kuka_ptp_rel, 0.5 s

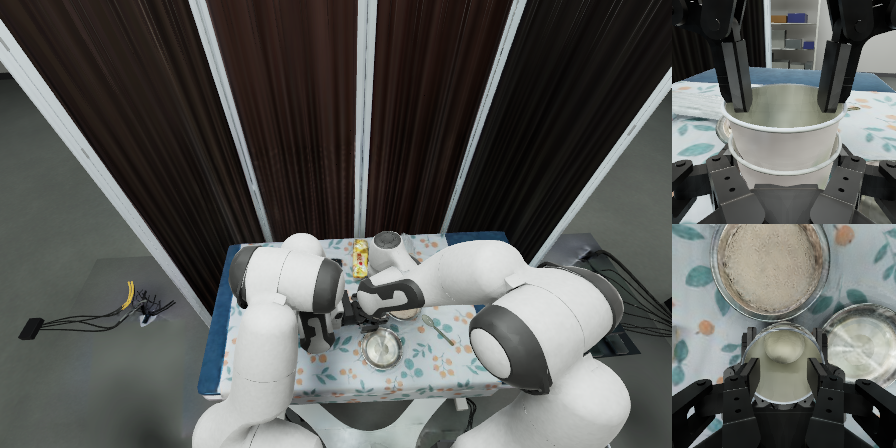R joints 12 8 15 -140 -4 148 61, 432 -24 117, 0 0 -100, -97 -24 0, 42. L joints -15 35 4 -138 -113 103 127, 435 -39 53, 23 -95 -21, -97 -23 0, 66. Camera -96 75 1107, 66 4 -75, 2 -100 -3

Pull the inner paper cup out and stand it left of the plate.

R: PTP_REL {A1 -0.05, A2 -6.41, A3 0.37, A4 1.17, A5 3.10, A6 -7.32, A7 -2.17}
R: GRIP(42.3)
L: GRIP(66.0)
